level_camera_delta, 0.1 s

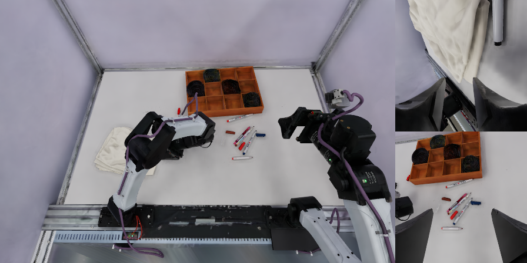R 276 558 346, -17 32 93, 97 23 9, 83. L -176 802 349, -81 58 12, 57 82 -11, 37. Camera 858, -3 87 49, 100 3 0

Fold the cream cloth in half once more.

R500500500 L494506503500500500499
